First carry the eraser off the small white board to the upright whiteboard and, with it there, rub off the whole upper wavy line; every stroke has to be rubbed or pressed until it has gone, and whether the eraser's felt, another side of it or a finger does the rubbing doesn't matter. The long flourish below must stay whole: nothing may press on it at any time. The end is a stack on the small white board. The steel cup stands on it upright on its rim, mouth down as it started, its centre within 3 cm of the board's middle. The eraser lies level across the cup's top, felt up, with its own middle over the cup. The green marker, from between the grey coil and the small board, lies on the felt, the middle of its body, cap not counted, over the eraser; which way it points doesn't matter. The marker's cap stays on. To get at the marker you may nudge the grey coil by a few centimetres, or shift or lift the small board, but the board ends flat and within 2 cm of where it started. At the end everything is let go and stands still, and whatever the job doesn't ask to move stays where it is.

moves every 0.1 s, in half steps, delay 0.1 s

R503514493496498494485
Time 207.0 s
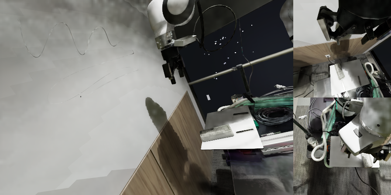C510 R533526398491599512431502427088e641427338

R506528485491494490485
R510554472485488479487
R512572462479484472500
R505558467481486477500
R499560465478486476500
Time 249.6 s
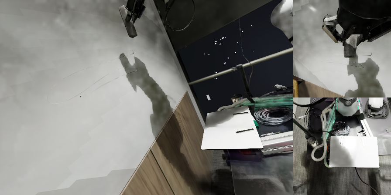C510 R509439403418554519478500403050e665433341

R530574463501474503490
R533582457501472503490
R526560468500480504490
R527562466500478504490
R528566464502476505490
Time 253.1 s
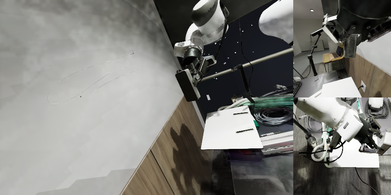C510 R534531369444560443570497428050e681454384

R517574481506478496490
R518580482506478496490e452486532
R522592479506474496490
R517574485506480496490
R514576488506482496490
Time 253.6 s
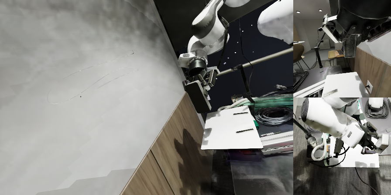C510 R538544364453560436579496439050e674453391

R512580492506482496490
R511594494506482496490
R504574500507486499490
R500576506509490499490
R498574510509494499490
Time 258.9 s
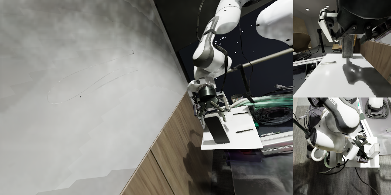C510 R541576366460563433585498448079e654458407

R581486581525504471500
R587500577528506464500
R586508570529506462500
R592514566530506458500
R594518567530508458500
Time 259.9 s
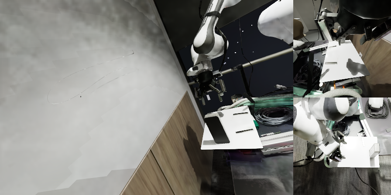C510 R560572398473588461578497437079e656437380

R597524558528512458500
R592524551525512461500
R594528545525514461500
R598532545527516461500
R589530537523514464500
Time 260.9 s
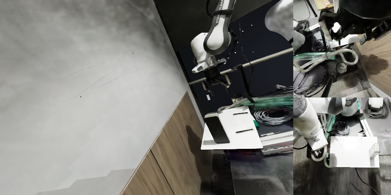C510 R586575422503600497568496427079e646429364

R587540514524516469500
R583540508521516470500
R576538505520514473500
R572538504517514475500
R565536501515512478500
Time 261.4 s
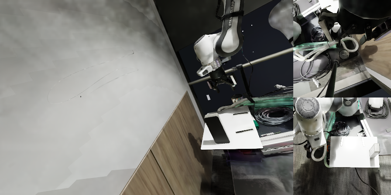C510 R598578428518598513563499422079e639428363

R552532494509510482500
R547530491508510486500
R541528489505510487500
R541526491505510487500
R541526491505508487500
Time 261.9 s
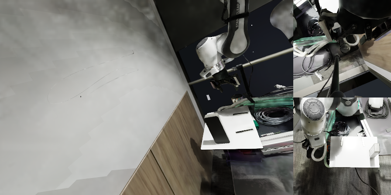C510 R603580431525595519560501420079e635428363

R540524493505508487500
R540524493505508487500
R534522492505508489500
R528520490504506491500
R524518490501506492500
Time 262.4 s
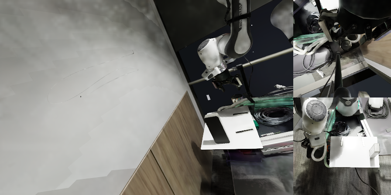C510 R607582431528593522559502419079e633428364

R522516489501506492500
R522516489500506494500
R522516489500506494500
R520514489499504493500
R513512490
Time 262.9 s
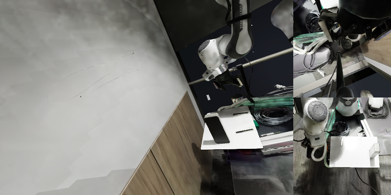C510 R608582431530592523558501418079e631428364

R506508492
R502504494
R500500496
hold
R497498497
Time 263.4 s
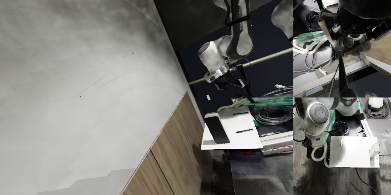C510 R610584430533592522557500418079e627429365

R497498497
R497498497
R497498497
R499498497
R499498497
R499498497
R499498497
R497522497
R497546497
R501568498
R507584503
R514570508501502492500
R515550517504500491500
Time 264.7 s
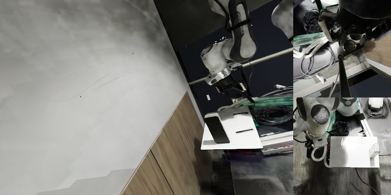C510 R608591428528594521557501418079e619430368

R508530523504500491500
R502518522505498493500
R499510519505498493460
R498508516504498495460
R498508514502498494460
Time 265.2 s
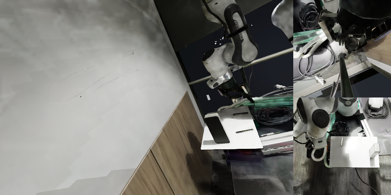C510 R609595429531593521556500417072e609434371

R498506510502498496460
R500504504502498496460
R503500499501500498460
R503500497501500498460
R503500497
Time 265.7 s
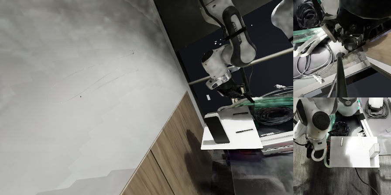C510 R609595430532592522557500418058e609434371

R503500497
R503500497
R503500497
R503474497
R502446496
R499402497
R495362496
R479340476495498507490
R468336452493496512490e801492395
R447380420489492515490e732506414
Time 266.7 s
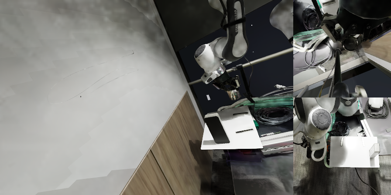C510 R608579434538589526556500417058e627429365

R440426399488488512490
R444466395491488507490
R466488415490490502490
R464498420492490499490
R459502420492492499490
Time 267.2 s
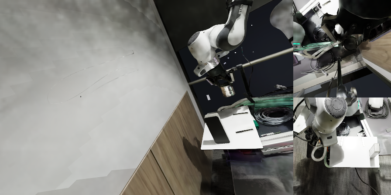C510 R596568422531591526561501421058e649428356

R451504415494492498490
R464502431494494498490
R464504431495494496490
R462506430495494496490
R456510423495492496490
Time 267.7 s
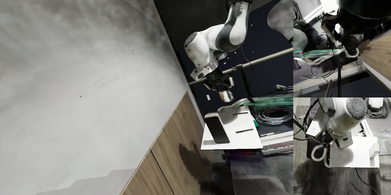C510 R585569411530592526566500425058e646428357

R467508439496494494490
R464508440496494494490
R458508439498494495490
R445506434497492497490
R456504449497494497490
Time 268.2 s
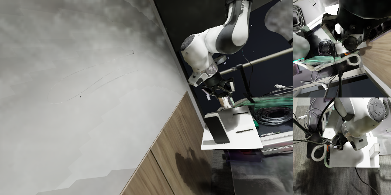C510 R577571399529592527570499428058e639427357

R452506448497494497490
R449508446497494497490
R445508440497494497490
R446512441497494497490
R453516450497494497490
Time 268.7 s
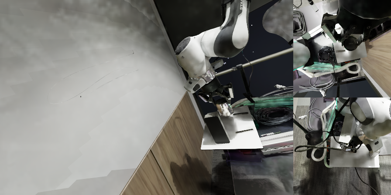C510 R566572388529592528573498432058e630427356

R467514465
R481522479
R491524490
R496526494
R500518496
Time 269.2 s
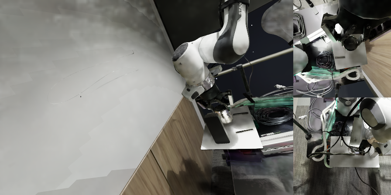C510 R561576382528592528575497434058e621427354

R502516496
R502514496
R502512496
R503512497
R503512499
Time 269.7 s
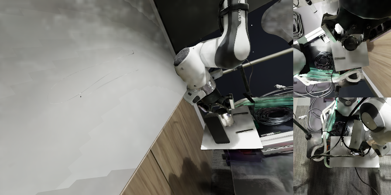C510 R560580382529591528575497434058e616428353

R503510499
R503506499
hold
R503502497
R505502498
R505502498
R505502498
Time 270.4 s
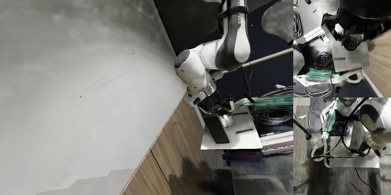C510 R560581382529591528575497434058e614428352

R505502498
R505502498
R504502500
R504502500
R504502500
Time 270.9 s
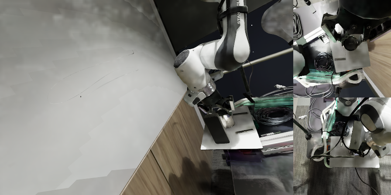C510 R560581382529592528574497433058e614428352

R504502500
R504502500
R504502500501498498518
R504502500501498498518
R504502500501498498518
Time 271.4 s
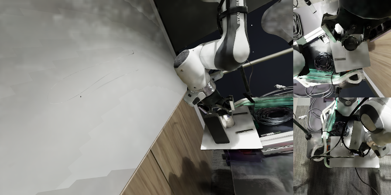C510 R560581382529592527575496433060e614428352

R502500501500498500513
R496494498
R494492500
R494490500
R496490500
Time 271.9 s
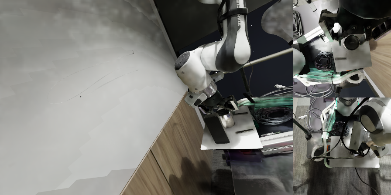C510 R561583382530591528575495434075e613429352

R496490500
R497492501
R499494502
R502496501
R504470502
